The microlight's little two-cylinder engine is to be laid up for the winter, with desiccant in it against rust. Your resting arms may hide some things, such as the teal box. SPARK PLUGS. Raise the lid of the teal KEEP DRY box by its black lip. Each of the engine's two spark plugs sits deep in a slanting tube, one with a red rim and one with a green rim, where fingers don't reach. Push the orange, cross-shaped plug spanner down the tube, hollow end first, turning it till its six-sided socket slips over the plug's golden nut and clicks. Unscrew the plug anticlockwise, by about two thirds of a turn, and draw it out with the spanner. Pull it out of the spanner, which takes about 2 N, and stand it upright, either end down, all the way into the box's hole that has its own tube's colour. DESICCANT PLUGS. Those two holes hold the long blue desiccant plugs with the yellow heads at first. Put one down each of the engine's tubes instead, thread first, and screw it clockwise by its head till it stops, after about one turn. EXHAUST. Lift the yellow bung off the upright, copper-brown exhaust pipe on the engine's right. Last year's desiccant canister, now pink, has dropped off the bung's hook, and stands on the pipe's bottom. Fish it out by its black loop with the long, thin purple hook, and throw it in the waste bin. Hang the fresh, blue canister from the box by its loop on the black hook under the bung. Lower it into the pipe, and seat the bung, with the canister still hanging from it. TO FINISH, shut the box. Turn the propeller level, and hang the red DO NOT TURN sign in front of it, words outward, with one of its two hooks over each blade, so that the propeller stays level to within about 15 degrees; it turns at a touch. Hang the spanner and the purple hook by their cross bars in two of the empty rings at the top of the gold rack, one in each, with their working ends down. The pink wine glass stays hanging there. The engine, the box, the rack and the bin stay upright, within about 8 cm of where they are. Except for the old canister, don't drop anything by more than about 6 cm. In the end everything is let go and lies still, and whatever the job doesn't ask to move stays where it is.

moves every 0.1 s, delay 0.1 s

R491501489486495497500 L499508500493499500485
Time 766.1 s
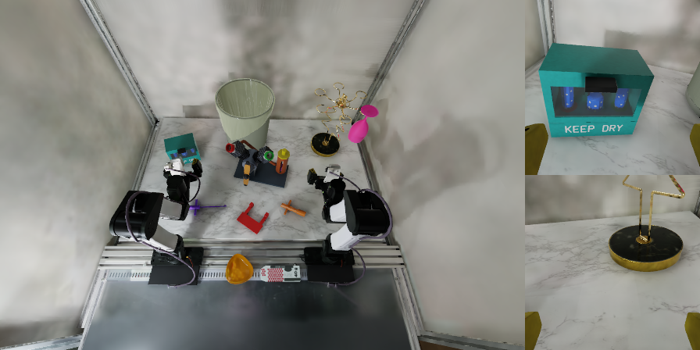C559 R575713386501525597600507498093 L417703388483512598597485519093

R482501479472490494500 L498516500486498500485
R476497467461486491500 L497518499481498500477
R469504459452482490500 L496514501480497500484
R467521448443479487500 L495508502483496500477
R467520439441476485500 L495506502484496500485
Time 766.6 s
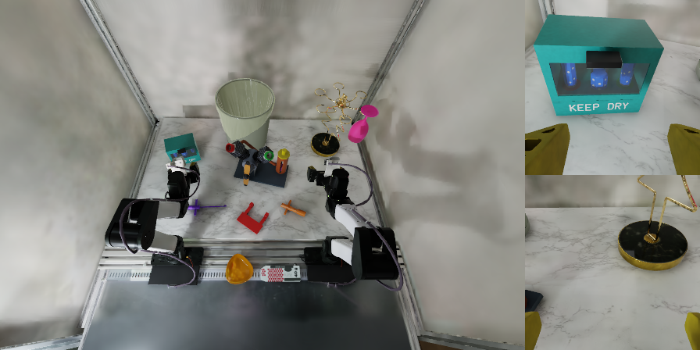C559 R570706382495550587600499506093 L417708387483531593597490521057

R469509435448473483460 L494503501486496499477
R473501434456471483460 L494497503488496499484
R478506435462471483474 L494493504489495499477
R483513437465472483493 L493492504489495499485
R483513442468472483500 L493492503489495499480
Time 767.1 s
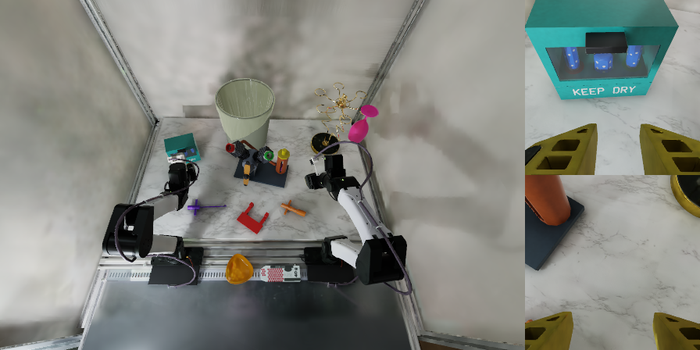C559 R560704368488583555593490536050 L417710388481546587597494524023

R485507449472472484500 L493492502490495500488
R487502453475472484500 L492491502490494500489
R490500456476473484500 L492491502490494500495
R490500457477472483500 L492491503489494500500
R490499458478472483500 L492494503488494500500
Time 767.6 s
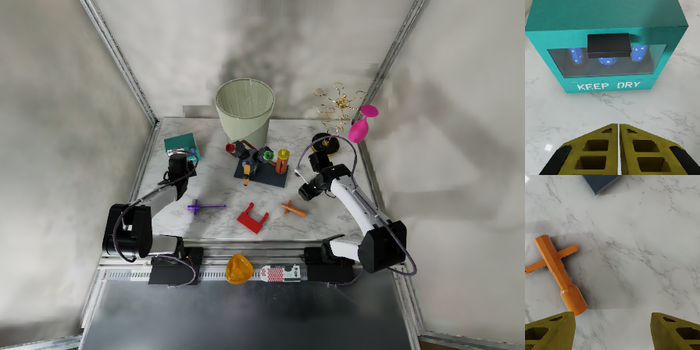C559 R552706354489597523572492568048 L416708390479557580596498527000

R482500471484475487500 L492498502487494500500
R474500484490478490500 L491501500486495500500
R481514482490483491500 L492495506490495500500
R489526475487487490500 L492487513495495500500
R500522478489492491500 L493487512498495500500
